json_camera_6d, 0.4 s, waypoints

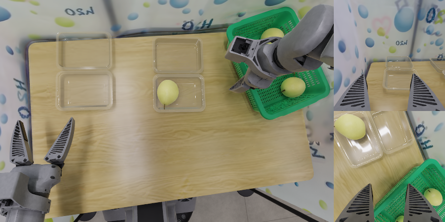R 223 -113 614, -1 -3 100, 37 -93 -3, 93. L -319 33 526, -10 -87 49, 99 -6 10, 119. Base. Camera 712, 10 -12 -99
{"right": {"position": [0.223, -0.113, 0.614], "rotation": [-0.928, -0.372, -0.019, 0.372, -0.928, -0.026], "gripper": 0.093}, "left": {"position": [-0.319, 0.033, 0.526], "rotation": [0.061, -0.493, -0.868, 0.993, -0.056, 0.101], "gripper": 0.119}, "base": [0.000, 0.000, 0.000]}

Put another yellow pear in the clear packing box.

{"right": {"position": [0.378, -0.140, 0.632], "rotation": [-0.955, -0.296, -0.005, 0.295, -0.948, -0.117], "gripper": 0.093}, "left": {"position": [-0.319, 0.033, 0.526], "rotation": [0.061, -0.493, -0.868, 0.993, -0.056, 0.101], "gripper": 0.119}, "base": [0.000, 0.000, 0.000]}
